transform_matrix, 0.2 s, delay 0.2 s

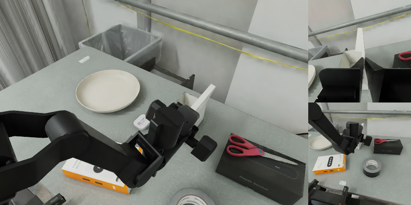R 488 -97 145, 97 1 -26, -5 -97 -24, 1. Camera 110 -232 581, 60 40 -70, 56 -83 0
matrix: 0.251 -0.053 0.967 0.488 -0.241 -0.970 0.009 -0.097 0.938 -0.235 -0.256 0.145; gripper: 0.001

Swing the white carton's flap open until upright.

matrix: 0.248 -0.053 0.967 0.482 -0.244 -0.970 0.010 -0.093 0.938 -0.238 -0.253 0.142; gripper: 0.026
